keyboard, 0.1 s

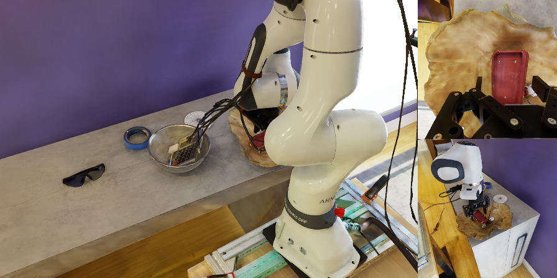R 188 982 1049, 0 100 0, -57 0 82, 78. Camera 1032, 0 68 73, 100 0 0

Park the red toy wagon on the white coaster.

-
